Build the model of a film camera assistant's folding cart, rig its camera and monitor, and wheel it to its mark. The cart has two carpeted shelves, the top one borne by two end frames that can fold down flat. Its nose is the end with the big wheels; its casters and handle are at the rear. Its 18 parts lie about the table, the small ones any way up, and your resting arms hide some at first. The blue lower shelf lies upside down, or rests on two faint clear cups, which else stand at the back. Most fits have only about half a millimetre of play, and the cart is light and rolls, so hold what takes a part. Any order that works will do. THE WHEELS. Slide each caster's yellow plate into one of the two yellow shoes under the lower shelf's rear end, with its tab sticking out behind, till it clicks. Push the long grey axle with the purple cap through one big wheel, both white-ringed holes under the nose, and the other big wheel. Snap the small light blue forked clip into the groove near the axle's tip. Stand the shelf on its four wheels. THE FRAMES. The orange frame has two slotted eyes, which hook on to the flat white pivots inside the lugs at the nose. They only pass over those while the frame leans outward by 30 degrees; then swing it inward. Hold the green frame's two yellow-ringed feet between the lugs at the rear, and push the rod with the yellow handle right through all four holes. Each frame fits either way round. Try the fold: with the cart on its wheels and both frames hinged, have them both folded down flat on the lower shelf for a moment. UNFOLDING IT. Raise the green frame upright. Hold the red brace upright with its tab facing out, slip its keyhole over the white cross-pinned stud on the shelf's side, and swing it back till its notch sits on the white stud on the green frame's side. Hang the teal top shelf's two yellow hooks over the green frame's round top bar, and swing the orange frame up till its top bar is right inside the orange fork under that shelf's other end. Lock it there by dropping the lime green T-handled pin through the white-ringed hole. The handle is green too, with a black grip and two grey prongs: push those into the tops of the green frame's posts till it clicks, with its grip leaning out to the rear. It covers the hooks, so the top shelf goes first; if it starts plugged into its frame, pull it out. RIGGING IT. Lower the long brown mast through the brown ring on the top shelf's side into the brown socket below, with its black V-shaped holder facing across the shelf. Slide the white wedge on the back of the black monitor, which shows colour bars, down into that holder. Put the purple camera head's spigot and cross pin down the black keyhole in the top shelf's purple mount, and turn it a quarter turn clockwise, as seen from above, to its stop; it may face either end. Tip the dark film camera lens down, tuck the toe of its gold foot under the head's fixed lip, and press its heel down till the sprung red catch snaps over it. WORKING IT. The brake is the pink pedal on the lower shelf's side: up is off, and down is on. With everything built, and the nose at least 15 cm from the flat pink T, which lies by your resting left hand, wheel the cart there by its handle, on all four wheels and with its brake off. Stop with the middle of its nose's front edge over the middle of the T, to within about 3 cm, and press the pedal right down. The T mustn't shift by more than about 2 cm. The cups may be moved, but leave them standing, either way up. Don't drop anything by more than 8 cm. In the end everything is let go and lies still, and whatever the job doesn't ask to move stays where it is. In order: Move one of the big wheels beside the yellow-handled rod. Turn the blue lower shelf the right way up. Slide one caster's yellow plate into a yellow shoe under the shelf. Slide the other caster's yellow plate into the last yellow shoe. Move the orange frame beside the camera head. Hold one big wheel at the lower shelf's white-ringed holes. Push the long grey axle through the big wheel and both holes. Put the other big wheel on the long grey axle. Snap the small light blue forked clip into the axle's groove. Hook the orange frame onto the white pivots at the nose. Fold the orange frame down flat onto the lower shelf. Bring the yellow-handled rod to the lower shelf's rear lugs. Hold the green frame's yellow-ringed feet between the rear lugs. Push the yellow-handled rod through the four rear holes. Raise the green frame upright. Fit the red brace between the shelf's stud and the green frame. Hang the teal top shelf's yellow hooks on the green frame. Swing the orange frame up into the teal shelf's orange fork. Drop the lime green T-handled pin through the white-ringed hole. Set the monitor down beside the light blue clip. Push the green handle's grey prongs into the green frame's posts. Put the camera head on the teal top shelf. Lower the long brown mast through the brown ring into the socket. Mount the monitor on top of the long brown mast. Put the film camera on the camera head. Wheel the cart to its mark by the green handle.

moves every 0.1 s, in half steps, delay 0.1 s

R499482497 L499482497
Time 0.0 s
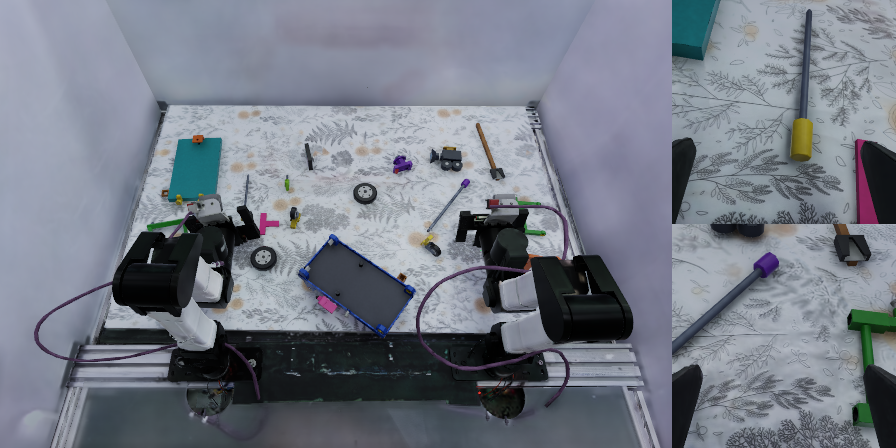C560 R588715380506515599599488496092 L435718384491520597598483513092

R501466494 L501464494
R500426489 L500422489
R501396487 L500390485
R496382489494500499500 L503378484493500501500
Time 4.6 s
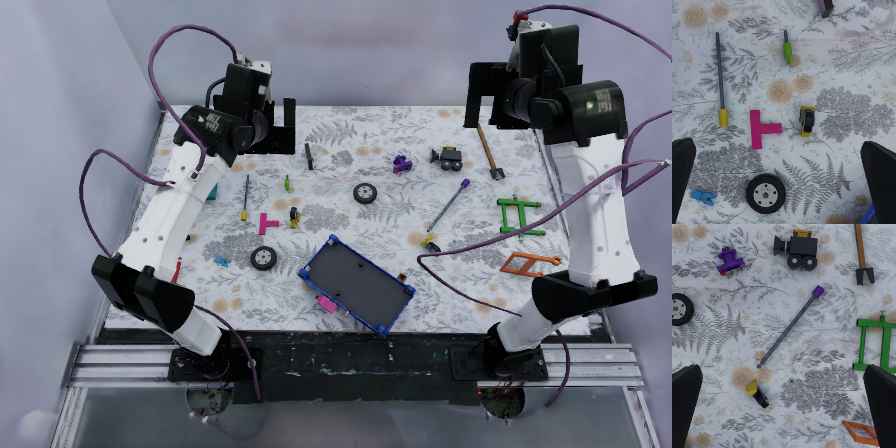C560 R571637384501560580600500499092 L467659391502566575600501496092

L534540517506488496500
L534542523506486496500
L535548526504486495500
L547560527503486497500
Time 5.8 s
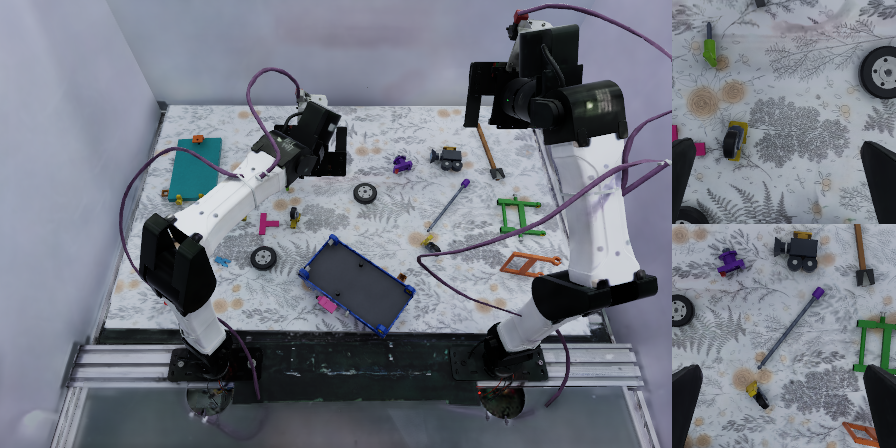C560 R571637385501560580600500499092 L490684396501568573600500498092

L536550518503488499500
L536554518503488499500
L535548520503488497500
L544556524503488497500
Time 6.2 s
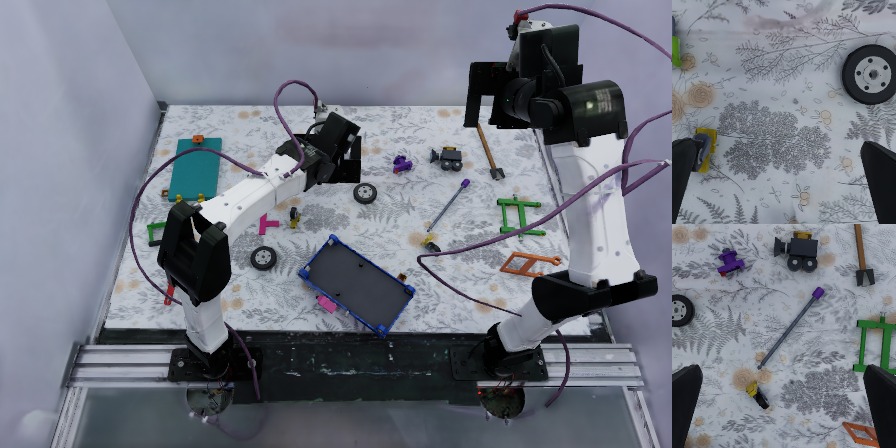C560 R571637385501560580600500499092 L498692397501570572600500498092

L533550519503488499500
L537548520503488499500
L542536525506488496500
L551538529508488497500
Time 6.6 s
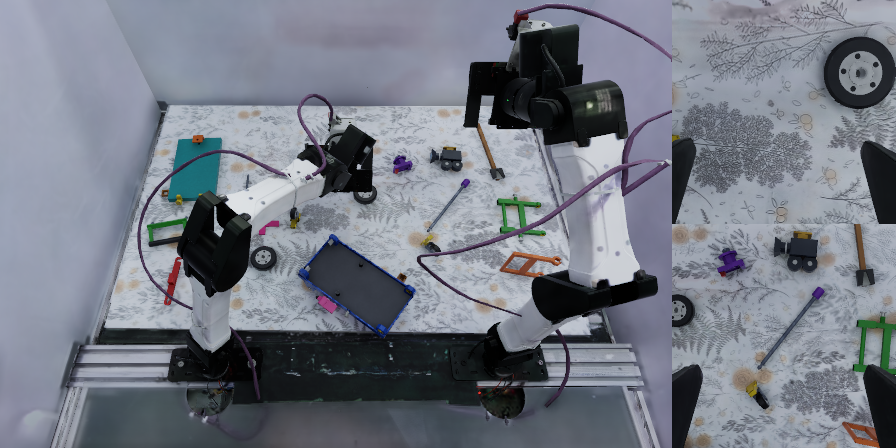C560 R571637385501560580600500499092 L504704398500572569600502499092

L542530525508488497500
L536532522505488498500
L531524524508488497500
L532518527509488495500
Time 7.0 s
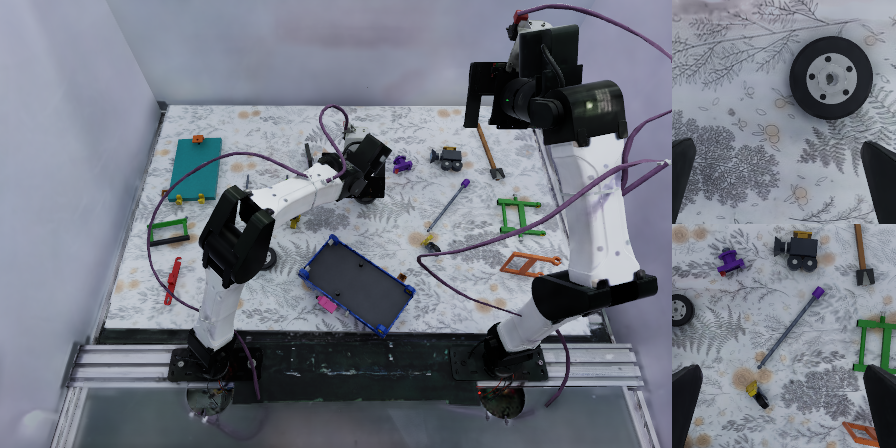C560 R571637385501560580600500499092 L512712400499573568600502499092

L527520523508490497500
L523516518505490498500
L514506519507490499500
L510500517507490499500
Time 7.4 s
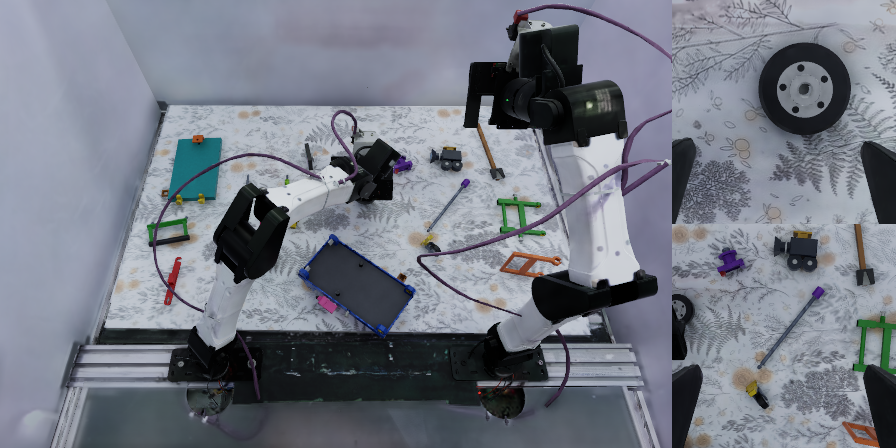C560 R571637385501560580600500499092 L517717401500573568600501499092

L506498516507490499500
L506500516507490499500
L507502514507490499500
L507504514506490501500
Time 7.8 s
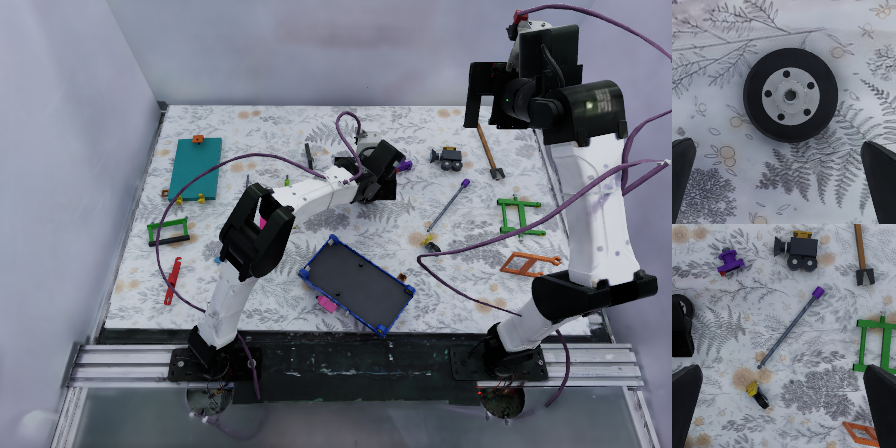C560 R571637385501560580600500499092 L519718401500573568600501500092

L507504514506490501500
L504498515506490501500
L497496512506490501500
L493492512506490501500
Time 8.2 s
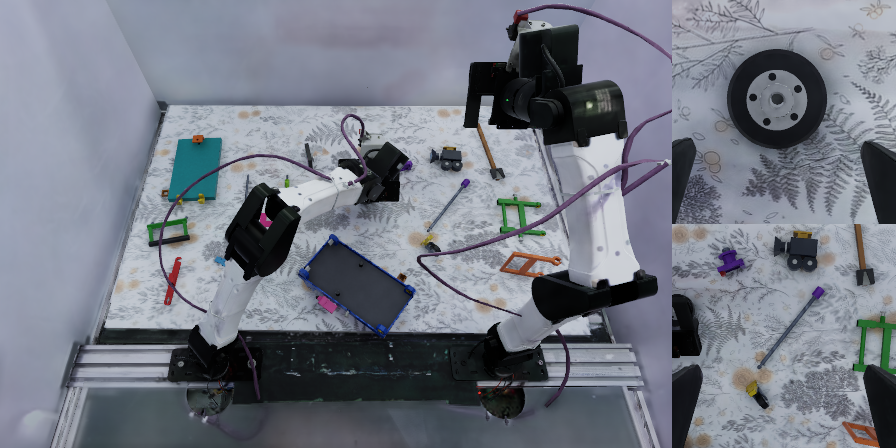C560 R571637385501560580600500499092 L521720402500573568600500500092

L491490511506490501500
L491490511506490501500
L491490511506492501500
L493492510506492501500
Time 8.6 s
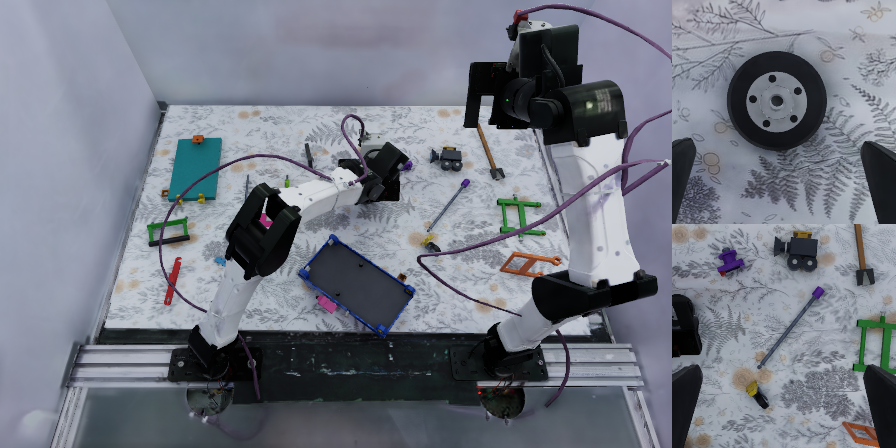C560 R571637385501560580600500499092 L520720402499572569600500501092

L495494507504494502500
L498496506
hold
L497504497
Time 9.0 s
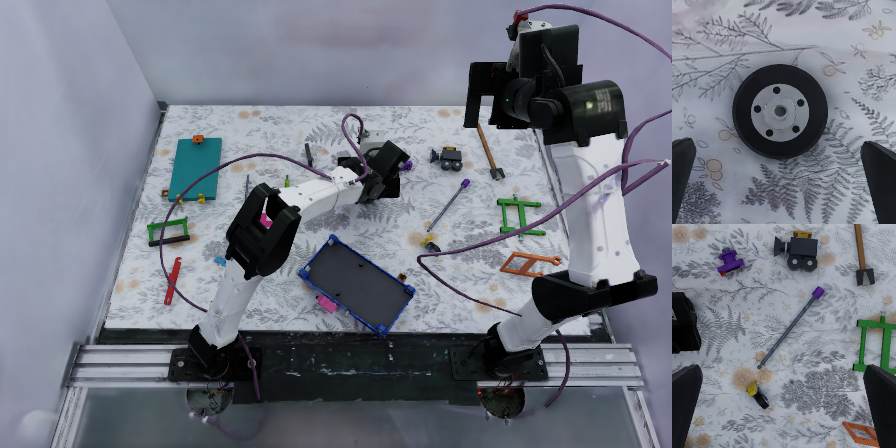C560 R571637385501560580600500499092 L520718404497570571600500504092

L495506496
L498506495
L498506495
L497506497
L499504497
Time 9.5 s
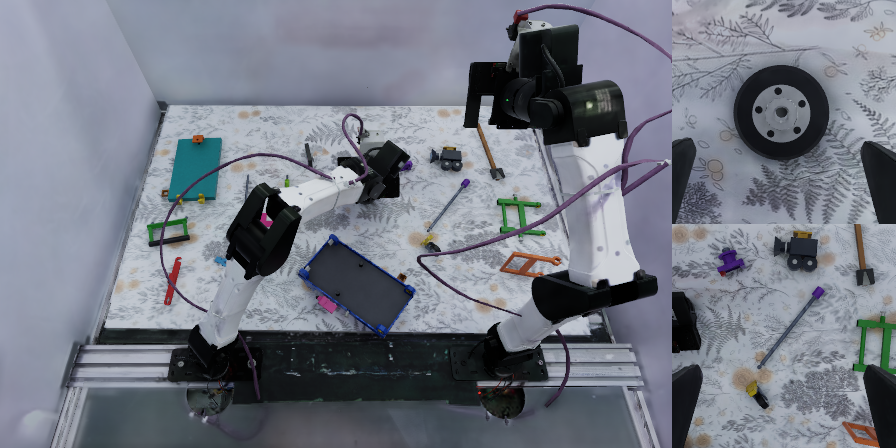C560 R571637385501560580600500499092 L520719404496571570600501505092

hold
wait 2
L501512507
L503526514
L503524514
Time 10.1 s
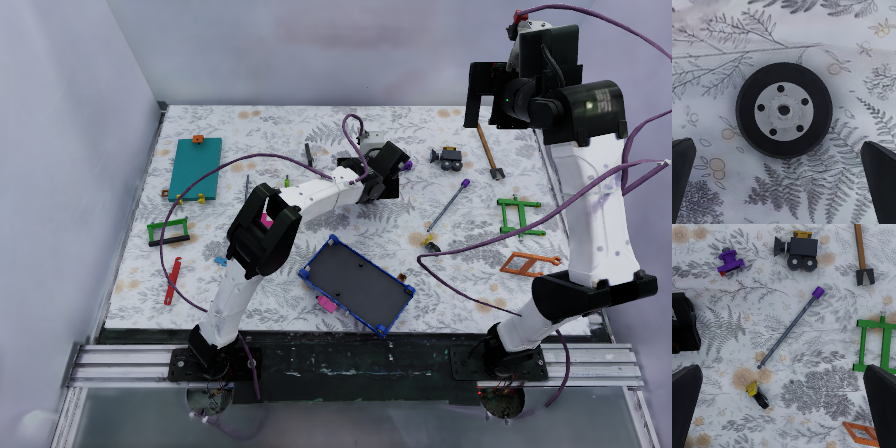C560 R571637385501560580600500499092 L519720403496572570600502505092

L505526519
L508516521502504494500
L510512526505504493500
L509512526503504493500
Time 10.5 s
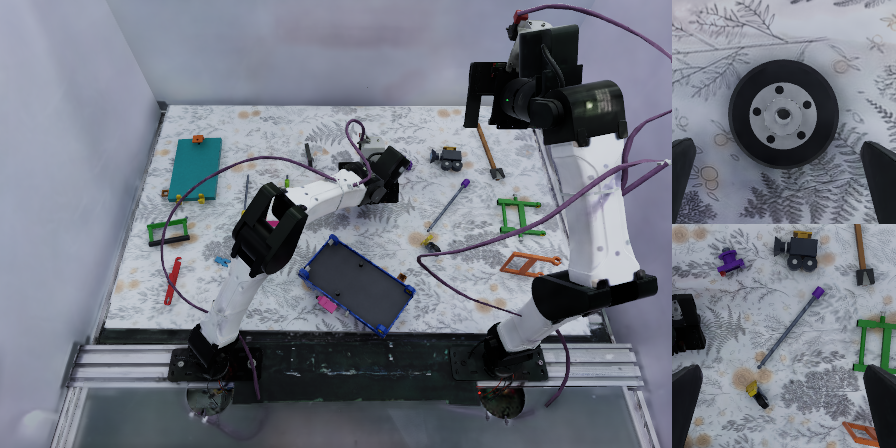C560 R571637385501560580600500499092 L520725404495572569600503504092

L503510523502502494500
L501510522
L500508524
L502508525502502494500
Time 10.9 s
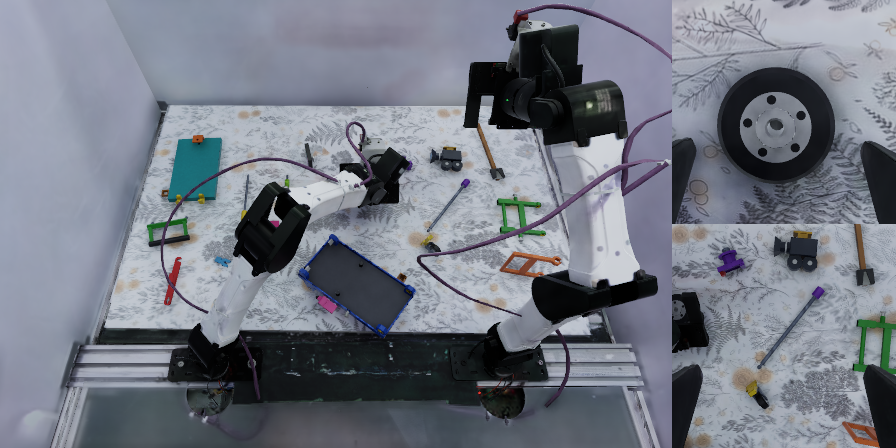C560 R571637385501560580600500499092 L520727405495572569600503504092

L502508525502502494500
L501500522502502494500
L502494520504502495500
L503490519504502495500
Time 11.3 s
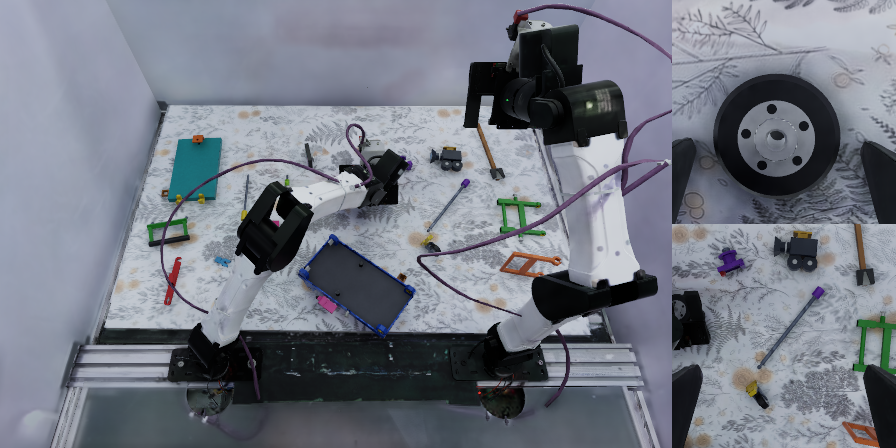C560 R571637385501560580600500499092 L520730406495572569600503504092

L503490519504502495500
L501490518504502495500
L501490518504502495500
L502492516
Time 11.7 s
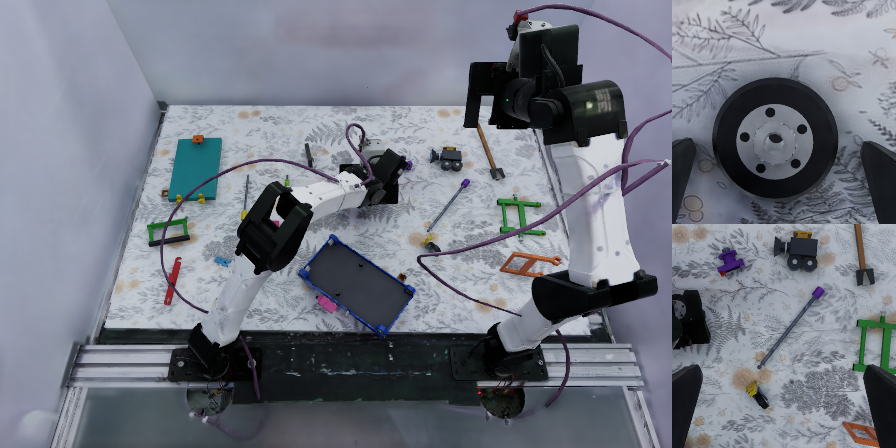C560 R571637385501560580600500499092 L520729407496572570600502504092

L502494512
L502496505
L504498500
hold
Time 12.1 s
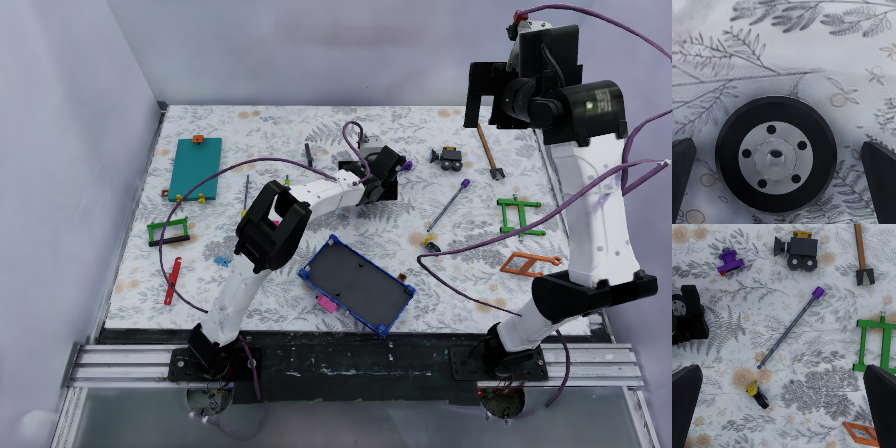C560 R571637385501560580600500499092 L520728409497571570600500503092

hold
hold
L501500498498500499460
L501500498498500499460
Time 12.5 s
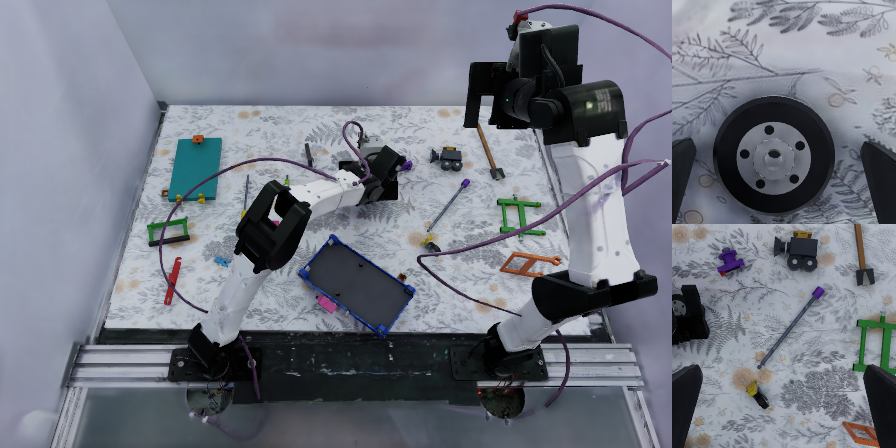C560 R571637385501560580600500499092 L521728409498571570600500503081

L501500498500500500460
L499500497500500500460
L498500499499500502460
L498500499499500502460
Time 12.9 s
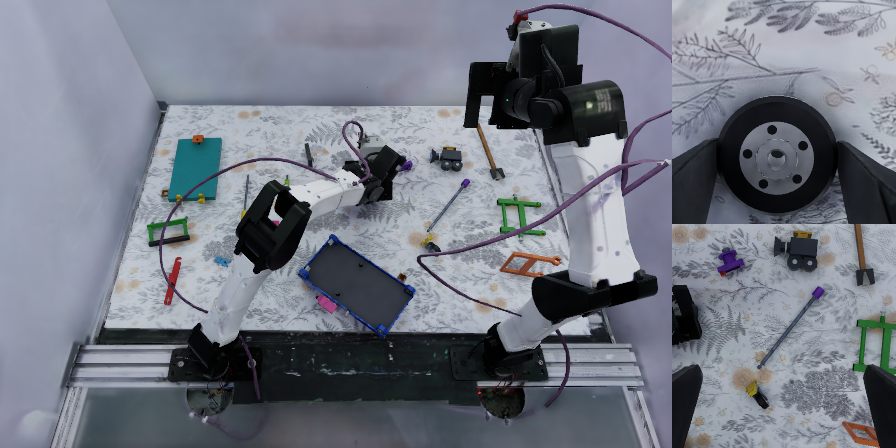C560 R571637385501560580600500499092 L521728409498571570600500503063

hold
hold
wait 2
R493510497496498505460 L498482499
R486520492493494510460 L498462499
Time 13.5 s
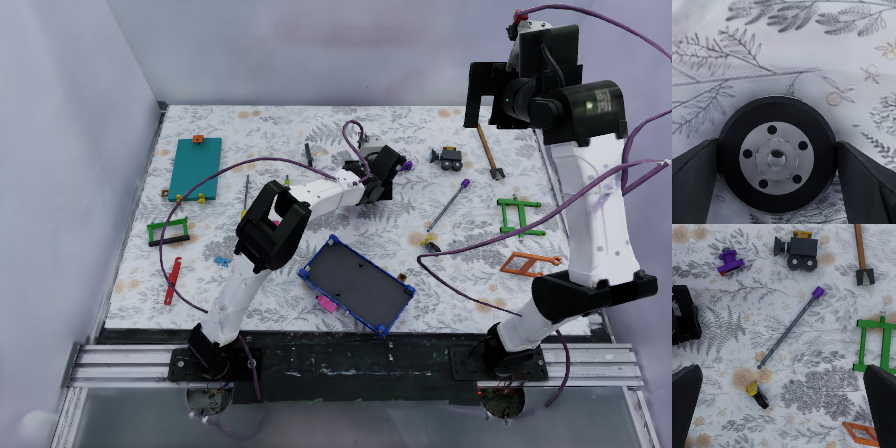C560 R570637385501560580600500499081 L521728409498571570600500503063

R475536487488490517466 L486438496
R467544481487488525492 L475418492
R467534481492488529495 L468410488
R463528480493488532500 L449396487503494497490
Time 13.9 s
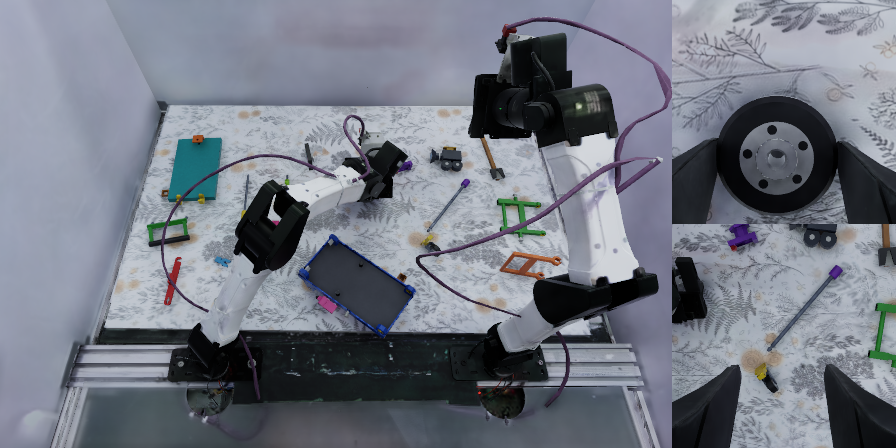C560 R567647382493568573600506504046 L519724407496573568600503503063

R460526483495486533500 L434390487505488493490
R455530483494484534500 L420398483505484493490
R464518489496488529500 L432432481503486497490
R464518489494490528500 L423464476500480500490
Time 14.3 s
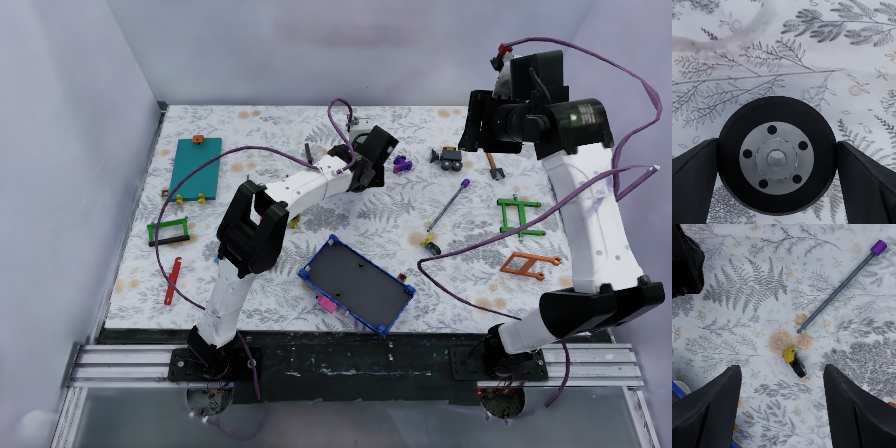C560 R563654379480571568598519509046 L511709407495571570600500507063

R461516490496488529500 L417484471499474502490
R459530484493486532500 L397490466497466501490
R467520486495490526500 L412480477503470499490
R466516488494488528500 L410470481506466496490
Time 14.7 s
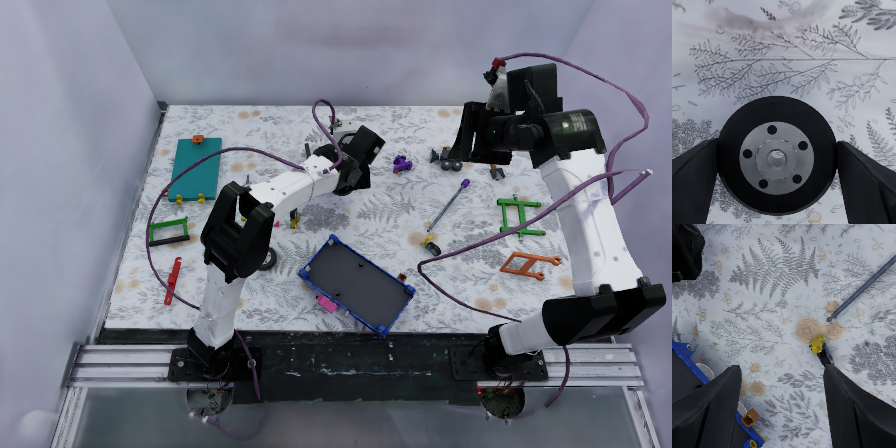C560 R559660377470572563595530512046 L500710403487574566599502516063

R462516488494488530500 L409472478508464497490
R460528483490486533500 L397482471505460498490
R465520485493488527500 L411484474504466500490
R463518484494488528500 L408484476506466501490
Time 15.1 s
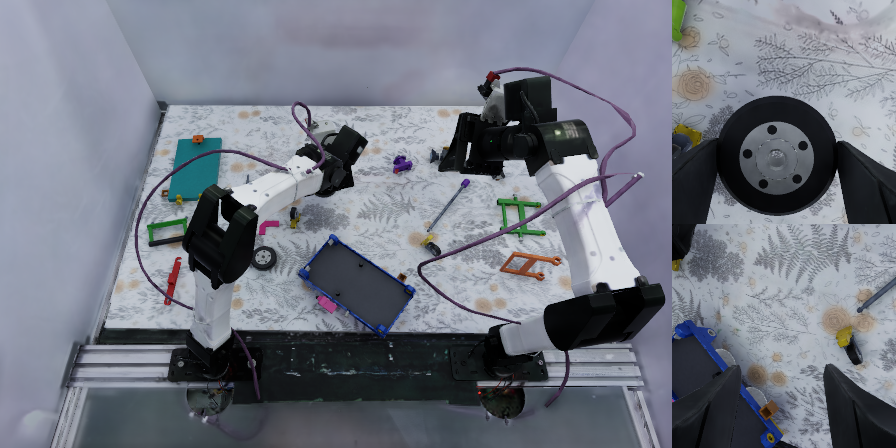C560 R555666375459572556590540514046 L489708400479573564595501530063

R461516485495486531500 L406486475506464501490
R458524482492486534500 L394490467506460502490
R465516485493488527500 L411486474506466502490
R462514486493488527500 L407486473506466502490
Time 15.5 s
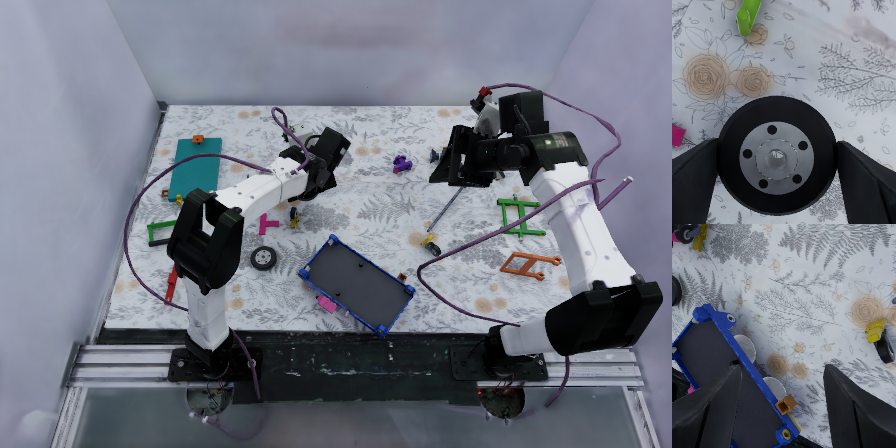C560 R550672373449570550585551516046 L477708398470573561590501544063

R461516485494486530500 L406488470506464502490
R459528480490484533500 L391492464503460503490
R466518483492488529500 L409490469503466503490
R466514483492488529500 L409490469503466503490
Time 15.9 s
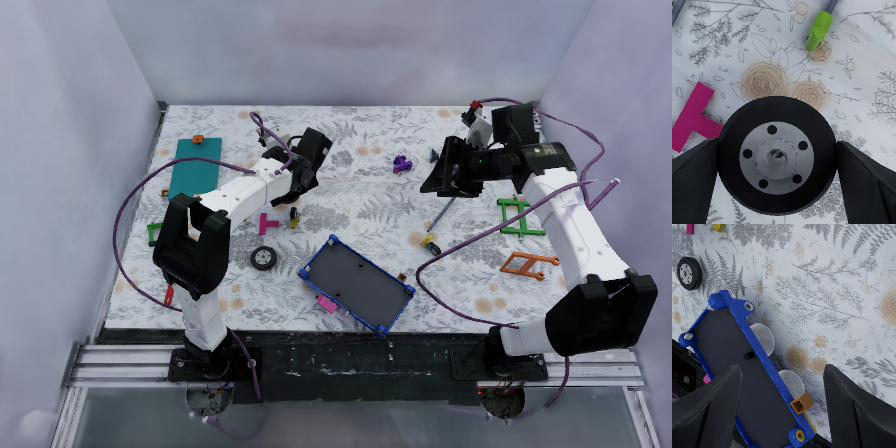C560 R546679370439567543578560517046 L465707395461573556583501556063

R463512484493486532500 L407494464503466503490
R459524480489484535500 L394496458503462503490
R466516483490486528500 L408494465502468505490
R465516485490486528500 L410494466504468506490
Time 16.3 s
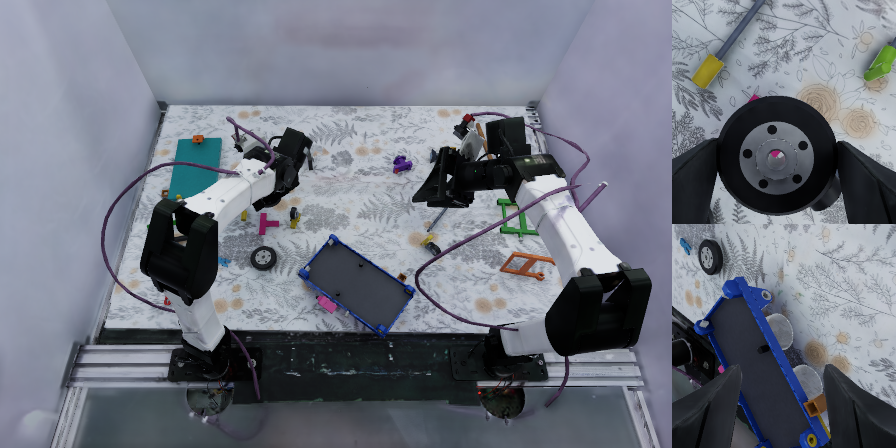C560 R542684368430562536570569517046 L452707392454573550574501568063

R462518486489486530500 L411498464504468506490
R459536480486484533500 L396504457502464505490
R464528482485486529500 L411500464502468505490
R463524484487484529500 L413506464504470506490
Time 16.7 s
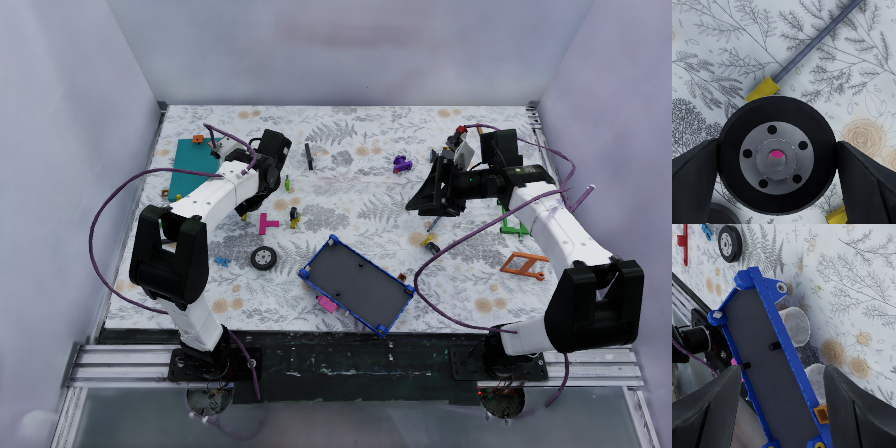C560 R539690366423556530562577516046 L440708389447573543563500577063

R461520485488482532500 L416518463502472505490
R458530477485480535500 L405530459502472505490
R464524478485484529500 L423518471505476504490
R460522476486482531500 L441530481507484505490
